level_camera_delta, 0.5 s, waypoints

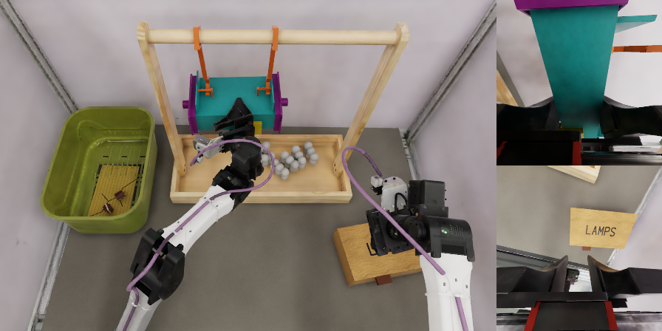R 321 800 264, -10 91 40, 97 -1 26, 43. L -23 748 608, -39 -2 92, 1 -100 -2, 64. Camera 1050, 1 86 50, 100 -1 0

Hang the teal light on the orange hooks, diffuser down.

R500500501500499501501 L507504466499502501459
